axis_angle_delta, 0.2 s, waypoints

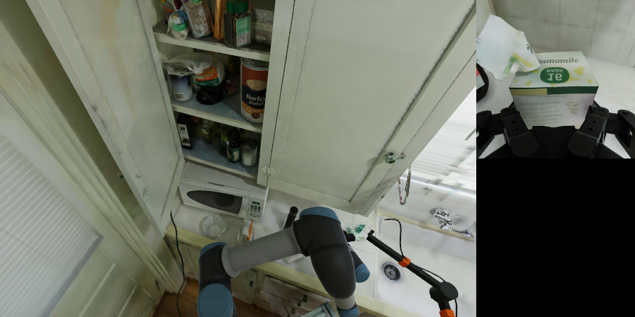R 657 169 74, 20 88 -43, 98 -22 0, 65. Camera -5 -200 1322, 25 60 -76, 93 -37 1

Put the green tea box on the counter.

position: -0.2 0.5 -0.6; rotation: 0.57 0.82 0.06 0.5; gripper: 8.5
